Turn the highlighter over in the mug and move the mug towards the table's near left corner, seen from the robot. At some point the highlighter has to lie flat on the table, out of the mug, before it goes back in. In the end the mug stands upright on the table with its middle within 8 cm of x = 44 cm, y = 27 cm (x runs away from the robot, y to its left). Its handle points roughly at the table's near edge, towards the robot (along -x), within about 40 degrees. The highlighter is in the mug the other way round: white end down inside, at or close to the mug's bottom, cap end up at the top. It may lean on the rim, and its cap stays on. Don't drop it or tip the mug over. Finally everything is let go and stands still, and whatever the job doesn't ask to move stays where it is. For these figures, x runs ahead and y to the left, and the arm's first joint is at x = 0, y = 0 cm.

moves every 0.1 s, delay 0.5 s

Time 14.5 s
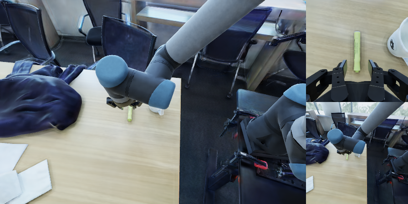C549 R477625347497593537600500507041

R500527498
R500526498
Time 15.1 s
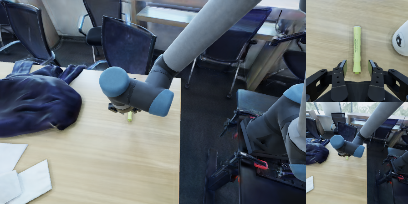C549 R476633347497593537600501506041

R500510499
R500506499
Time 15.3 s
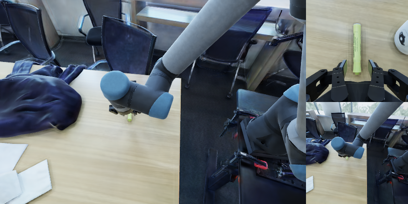C549 R476636347497593537600501506041

R500504499500500500460
R500503499500500500460
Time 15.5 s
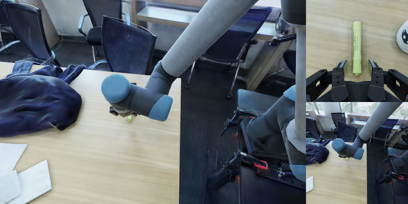C549 R476638347497593537600501506041

R500502500501500500460
R501502500
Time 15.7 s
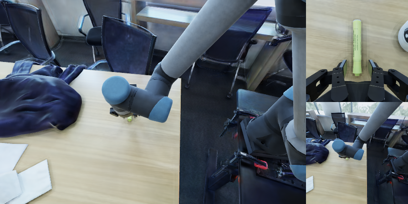C549 R476639347497593537600501506041

R501501500500500500467
R501500500500500500481
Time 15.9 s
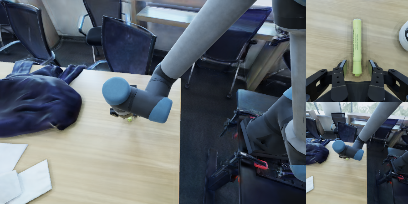C549 R476640347497593537600501506041

R501500500500500500484
R500500500500500500484
